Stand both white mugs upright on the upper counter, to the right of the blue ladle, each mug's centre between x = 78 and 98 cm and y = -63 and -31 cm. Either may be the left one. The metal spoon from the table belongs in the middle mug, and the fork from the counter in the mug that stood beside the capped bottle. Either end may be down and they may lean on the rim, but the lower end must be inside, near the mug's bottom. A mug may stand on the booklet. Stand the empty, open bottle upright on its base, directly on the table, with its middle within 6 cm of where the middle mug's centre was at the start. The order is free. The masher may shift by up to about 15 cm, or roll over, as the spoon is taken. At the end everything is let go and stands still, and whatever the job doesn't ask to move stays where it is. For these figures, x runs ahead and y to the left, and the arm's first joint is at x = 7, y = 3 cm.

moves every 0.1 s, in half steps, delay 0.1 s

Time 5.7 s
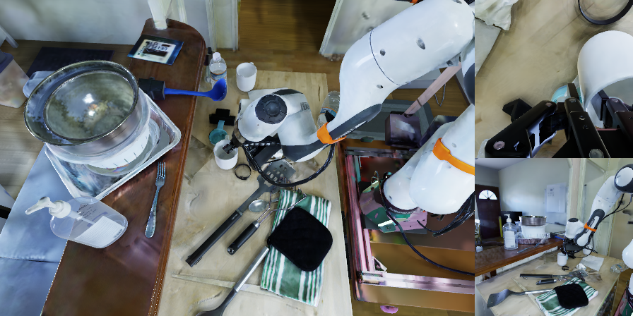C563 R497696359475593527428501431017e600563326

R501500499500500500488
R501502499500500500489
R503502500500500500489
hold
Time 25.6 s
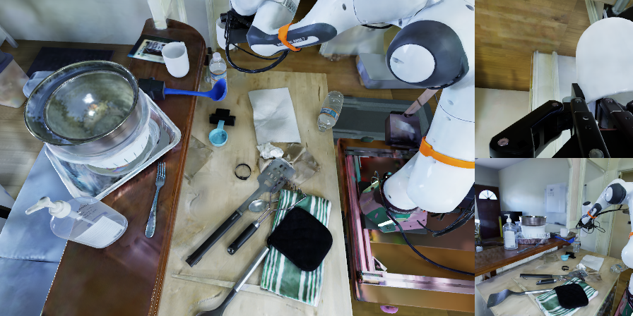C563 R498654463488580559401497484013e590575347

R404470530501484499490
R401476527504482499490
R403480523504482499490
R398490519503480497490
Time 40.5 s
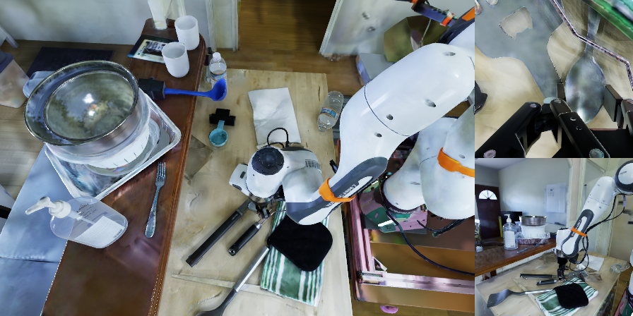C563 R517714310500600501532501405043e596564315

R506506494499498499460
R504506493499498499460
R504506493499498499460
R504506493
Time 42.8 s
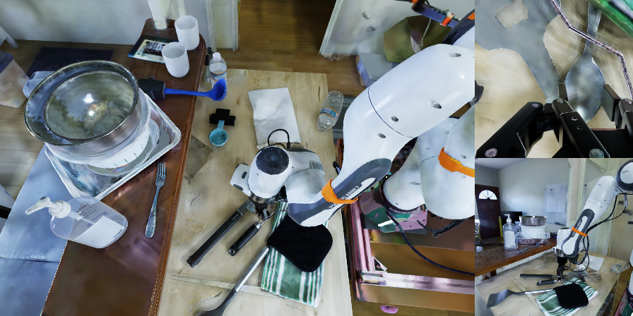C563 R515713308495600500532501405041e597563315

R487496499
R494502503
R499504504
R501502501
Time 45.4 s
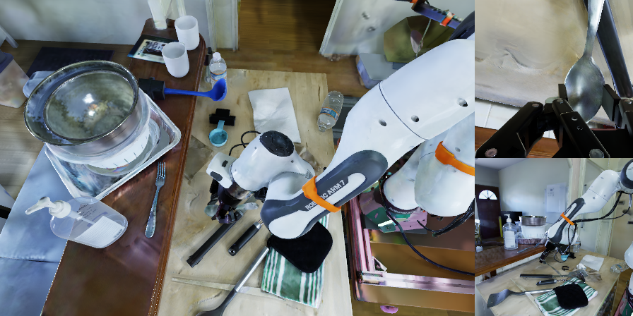C563 R482687297456589485532500405041e599563314

R523498502
R521498504
R518496504
R514494503
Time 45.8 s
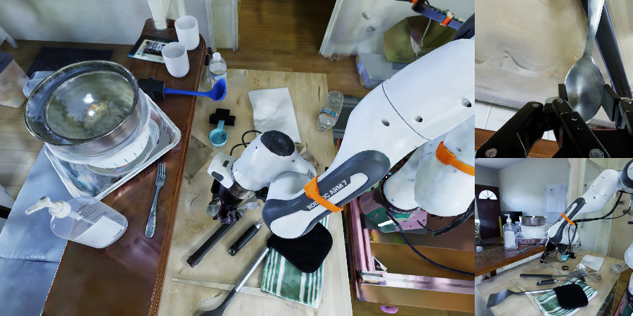C563 R484687298457589485533500405041e600562313

R508494500
R503496500
hold
hold
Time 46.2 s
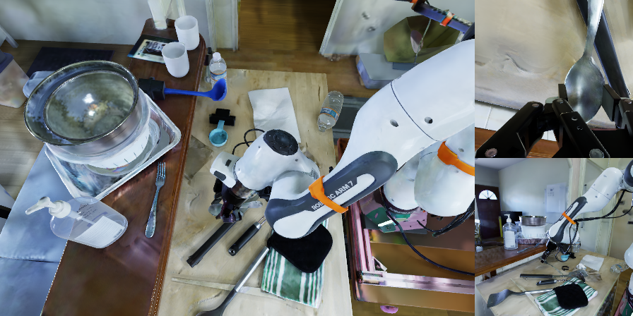C563 R485686298458590486533501406041e602562312

R497504500
R497504500
R497504500
R496502499
R496502499
R496502499
R496502499
R486478529497500506490
R476454560499500510490
R465430588499498510490
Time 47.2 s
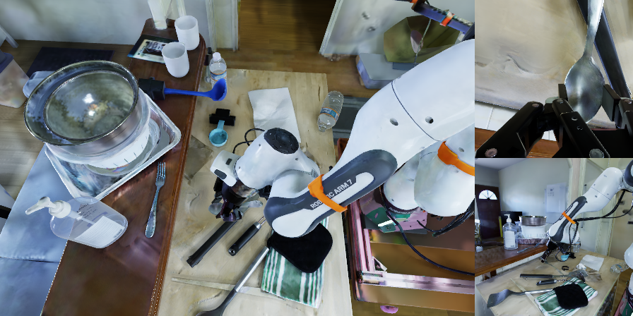C563 R485686300457589486532500405041e602561312

R461414601500498508490
R458404604500496506490
R459402603
R461404601
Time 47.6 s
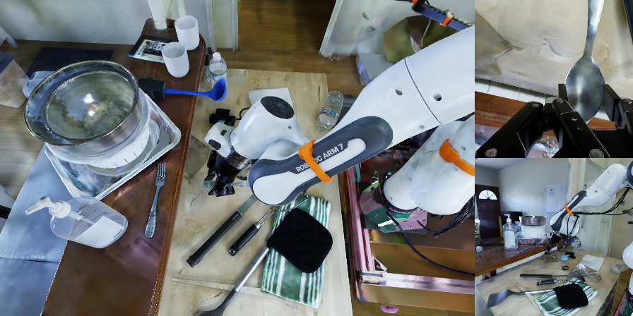C563 R479676315454587485532501405041e606560313

R461406601
R459410603504496501490
R458412604504496501490
R457414605504496501490
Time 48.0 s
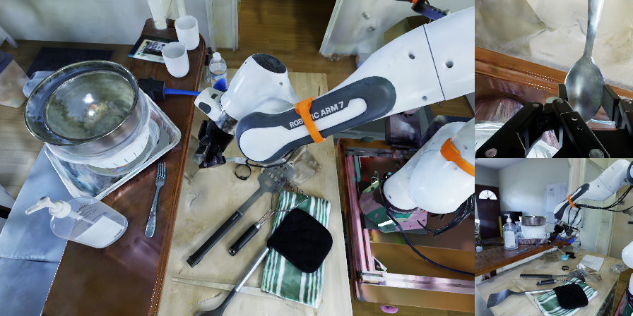C563 R474662330452587485531500405041e608560314

R455416607504496501490
R452418607503496503490
R448422608503494503490
R444424610501494504490
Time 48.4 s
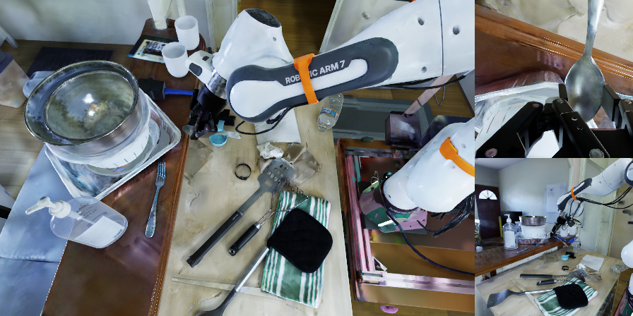C563 R468648345451586485531502405041e607560317

R442426611501494504490
R438428613502494507490
R437430614500496508490
R435432616500496511490
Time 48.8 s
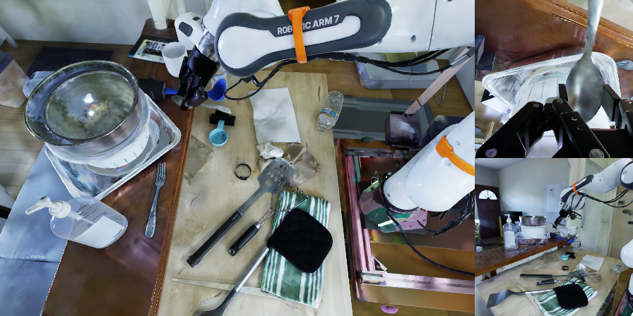C563 R462635360447583484532503405041e604562323

R435434616500494511490
R434436617497494514490
R431438617497494517490
R433446610496494518490
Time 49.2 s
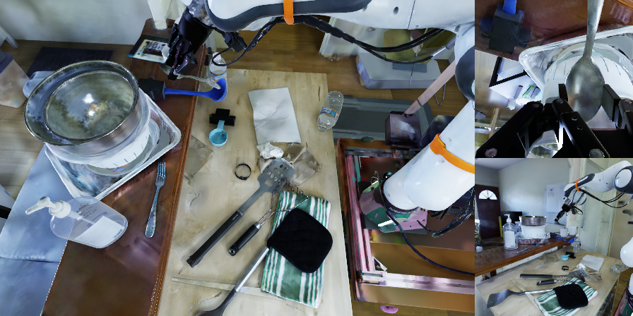C563 R455624375442579484533504406041e599565331

R434454600495494520490
R439462589493494519490
R441466584493494521490
R441468587493494524490
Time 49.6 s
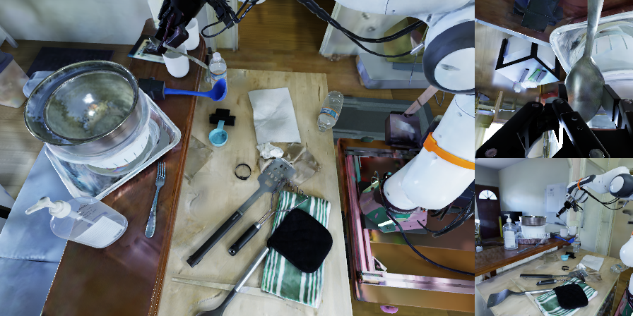C563 R448615389435573481533506406041e593570340

R443472584493494524490
R442476586492494526490
R439480589491494530490
R439484586492494531490
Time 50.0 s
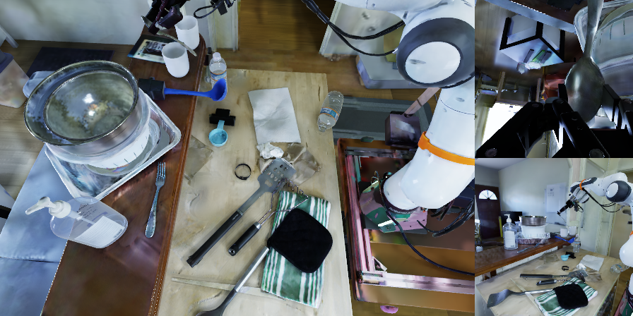C563 R442610401427564478534507406041e588576348

R439494589491494536490
R439502592489494540490
R450506572492494531490
R464534549495496520490
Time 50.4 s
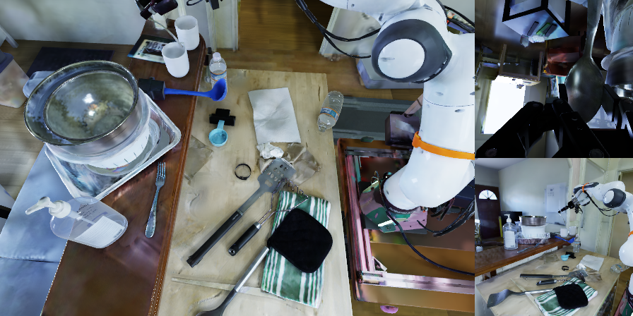C563 R436608413418551474534508406041e584585356

R476558527497498511490
R485574510499498507490
R489584506
R494590506
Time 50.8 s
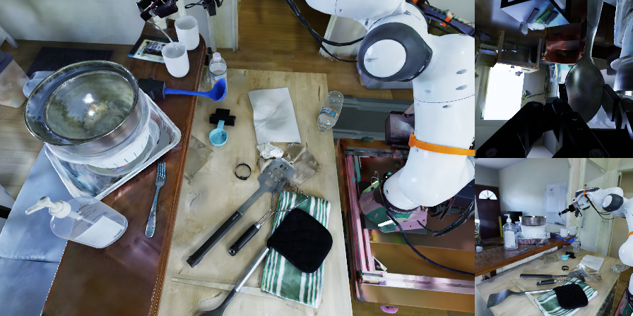C563 R433614417415545471536508407041e582591361

R497586506
R500578506
R500558503
R500550503
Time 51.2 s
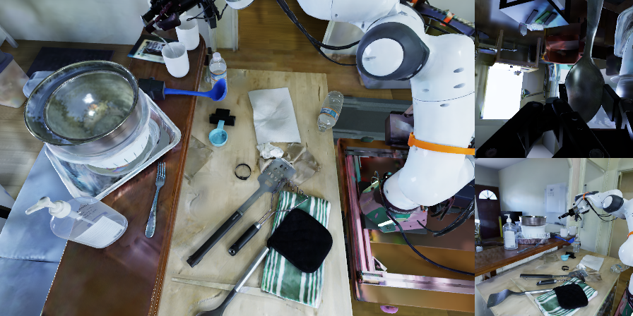C563 R433624418415544471536508407041e582593363

R500546503
R500546503
R500546503
R500544503
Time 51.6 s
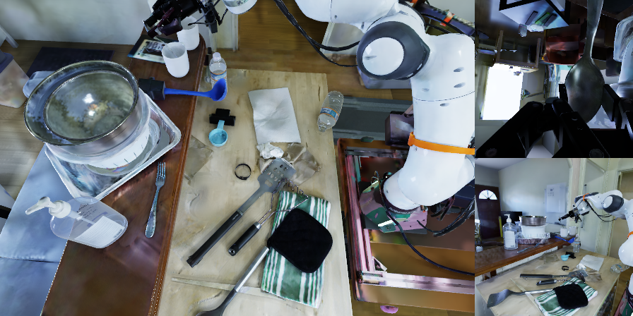C563 R434627418415544471536508407041e582593363

R499544504
R499544504
R499540504
R499534504501504499524
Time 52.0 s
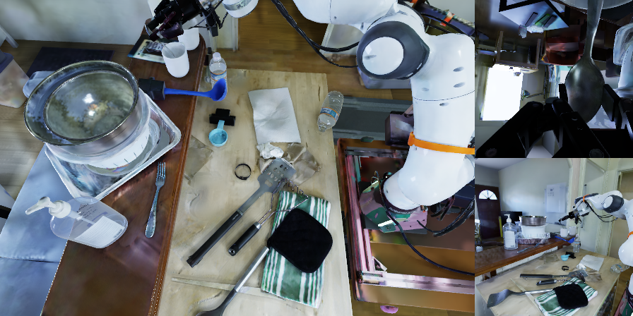C563 R434630418415544471536508407041e582593363

R497528503501504499524
R497524503501504499524
R497524503501502499516
R497524503501502499507
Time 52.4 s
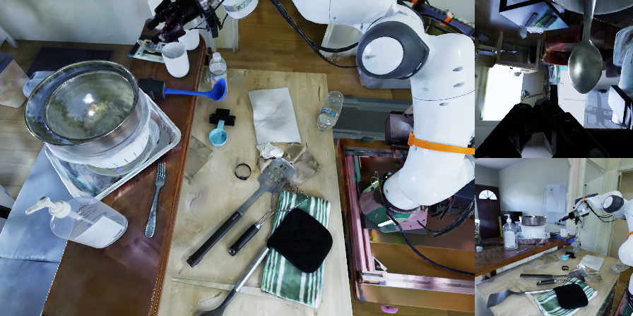C563 R434631418415544471536508407061e582593364

R499524501
R499518501
R500510500
hold
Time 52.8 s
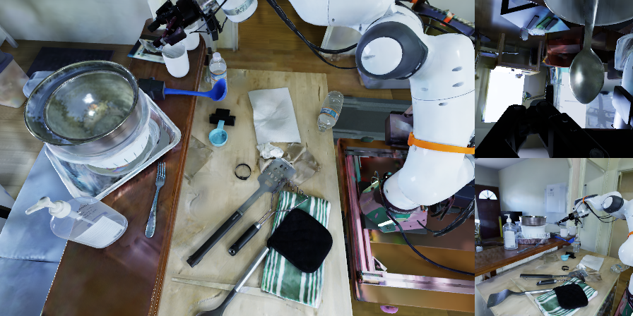C563 R434634418415544472535508407065e582594364

hold
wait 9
R527486507
R553474515500502500500
R574466519
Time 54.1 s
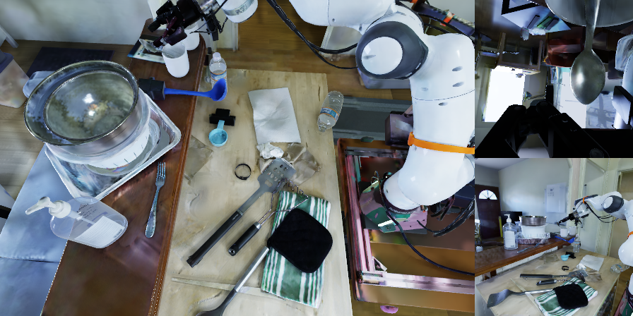C563 R434634419414544472535509407065e583593364

R593488504496510493500
R603510486490516487500
R607532470488520483500
R608544466488526480500
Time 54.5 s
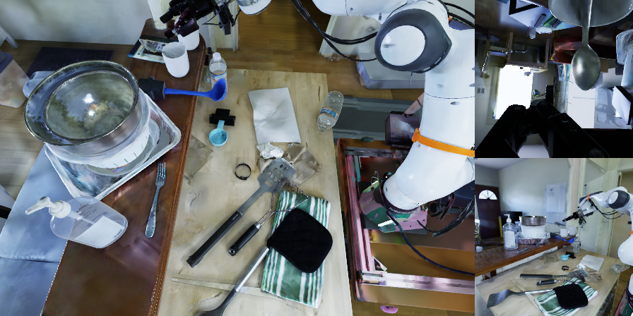C563 R445630423413543476529506405065e590585362

R610548464487530479500
R608546466487530479500
R610544467487532479500
R613542470484534479500
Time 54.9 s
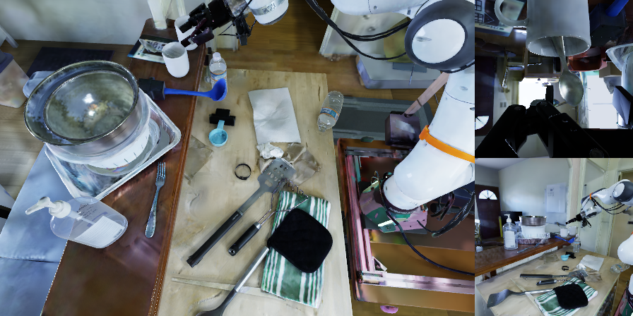C563 R458636420414548485516497401065e598575354

R611540471481538479500
R611536471481540479500
R610534473480540481500
R608532474480542481500
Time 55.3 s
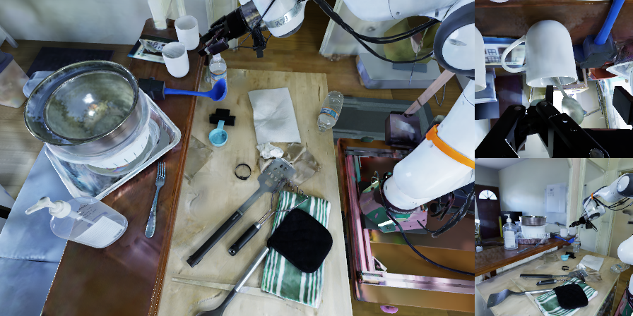C563 R472643417416555495498489401065e603568344

R607530476478542479500
R606528477477544481500
R603524477478544482504
R601524478478546482500
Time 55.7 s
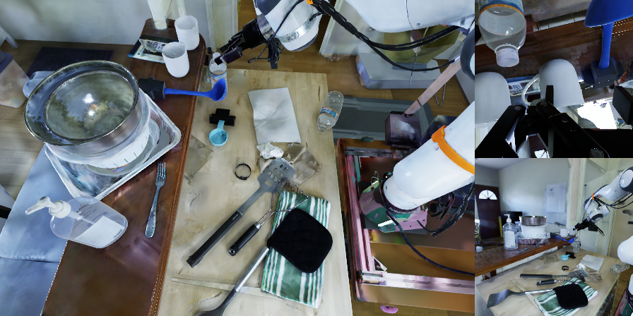C563 R486650415422563506476480405065e607563334

R600522477477546483506
R599522476477546483500
R596522476478544482505
R594522477478544482500
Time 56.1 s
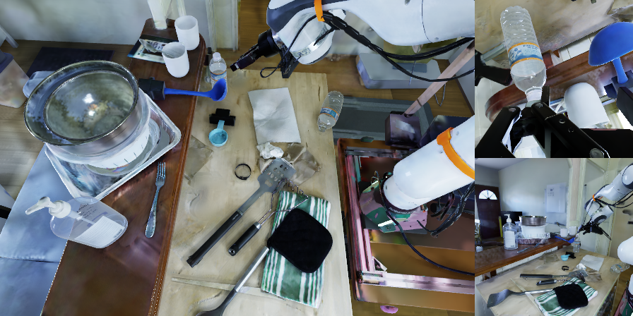C563 R501656413431570515454473416072e611560325

R593522476478544482505
R593522479478546482500
R593522479478546482505
R593522481478546482500
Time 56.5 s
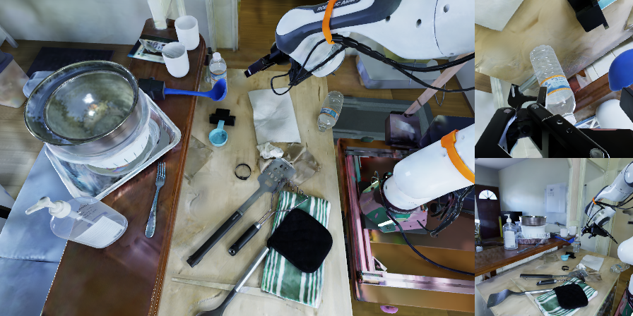C563 R514662410442578521434469432078e614559317

R593522481478544482505
R593522481478544482500
R590522479478544482505
R587524476478544482500
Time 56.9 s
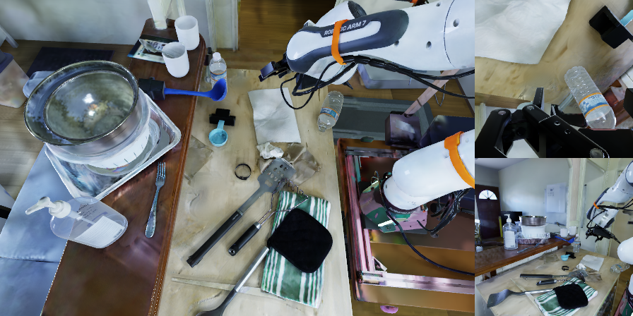C563 R529668409454585524418469452083e616559311

R589522474478542482500
R589522474478542482500
R589522474478542482500
R589522477478542482500
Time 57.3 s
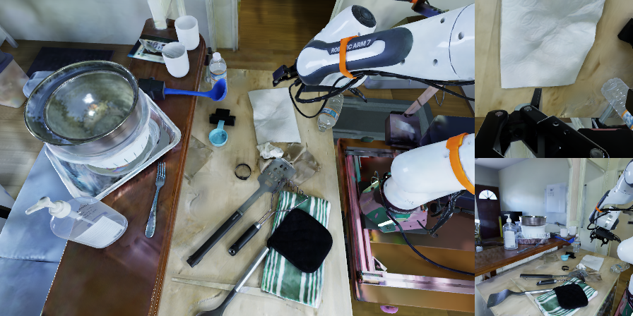C563 R543674406466591523407472474086e616559304

R587522479478540482500
R587522479480540483500
R586522480480540483500
R586522480481540482500
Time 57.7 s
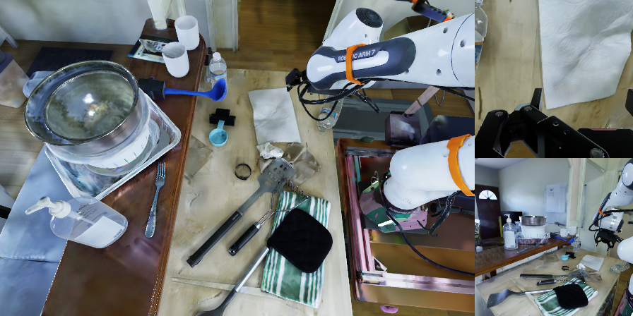C563 R557679403477596518403477497086e615560300

R586522480481538482500
R585522482481538482500
R585522482481536482500
R580520483481534482500
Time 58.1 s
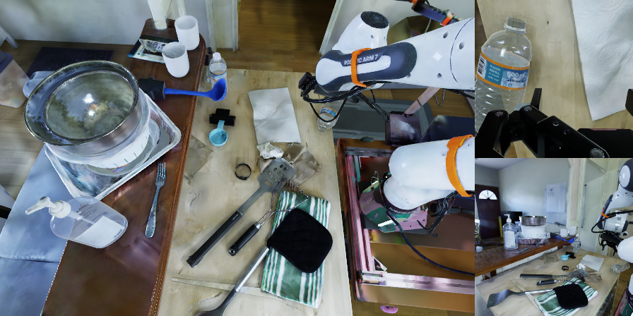C563 R570685400487598512403485517086e614560298

R563512486487528485500
R552510489488524486500
R541506489490520487500
R535504492491516489500
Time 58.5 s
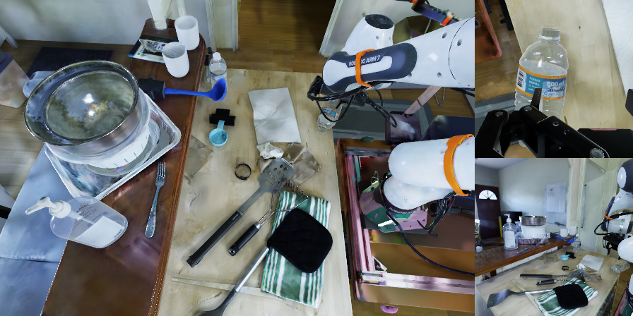C563 R581690398493600505406492532086e613560299

R530502495493514490500
R523500497493512490500
R518500498494510492500
R516498498494508492500
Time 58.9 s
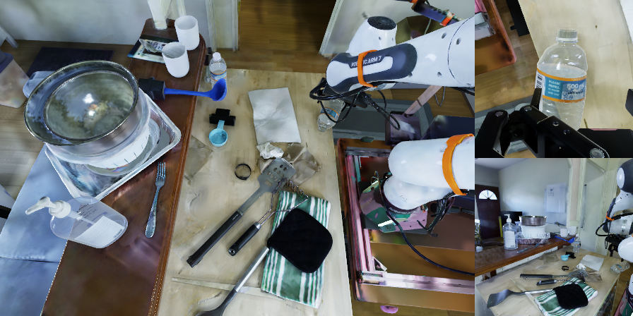C563 R586692397496600503408495538086e612560300

R514500500494508492500
R514500500494508492500
R511498500494506492500
R504496501496504493500
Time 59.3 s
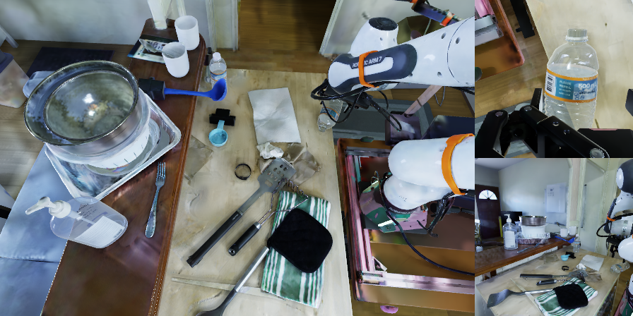C563 R589693396498600501409498541086e612560300

R500494503496504496500
R496494504
R494492503
R493492504
R493492504
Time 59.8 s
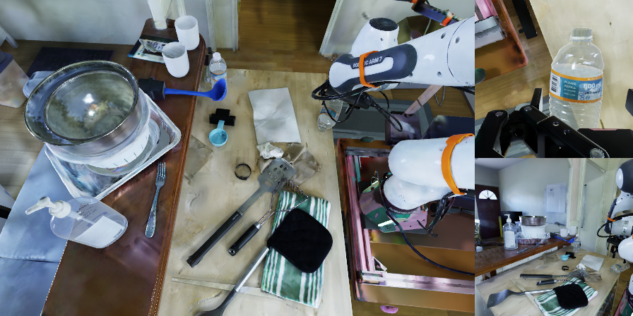C563 R590693396499600500410499543086e611560300

R492492506
R490492507
R493494507
R496498504
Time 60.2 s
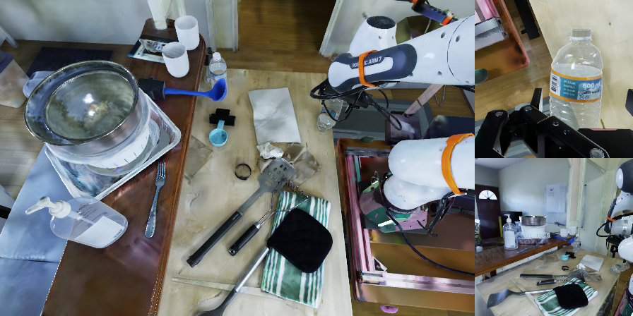C563 R590692396500600499410500543086e611560300

hold
hold
hold
hold
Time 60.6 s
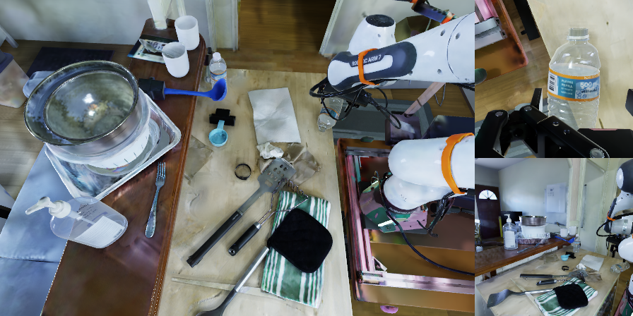C563 R589692396500600499410500544086e612560302

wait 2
R503526503
R503554506
R503582506
R501600504
R501582501
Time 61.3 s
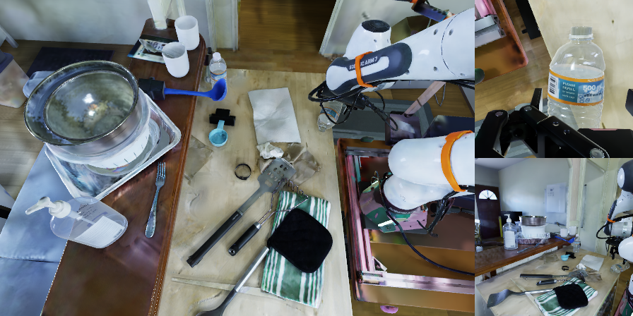C563 R590698397501600499410502543086e612559308

R497564500
R499548501
R497532503
R499524501
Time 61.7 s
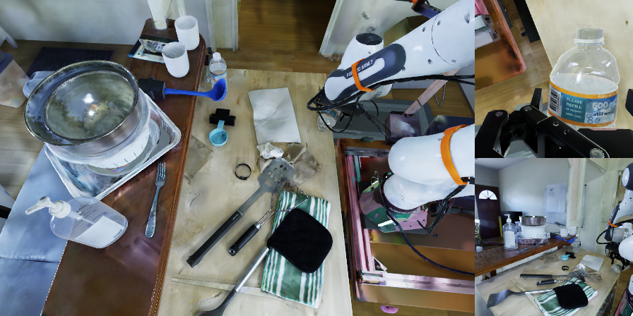C563 R590707397500600497410501543086e614559320

R499514501
R499508501
R501506501506502500460
R501504501506502500460
